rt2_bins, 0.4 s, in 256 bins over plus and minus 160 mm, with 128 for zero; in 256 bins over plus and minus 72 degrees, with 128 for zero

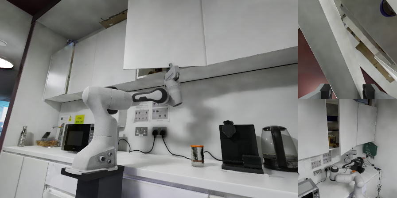R 355 -192 650, -17 14 98, 70 71 2, 38. Camera -517 -570 158, 82 51 25, 52 -85 3

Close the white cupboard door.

0 172 139 125 131 137 109 131
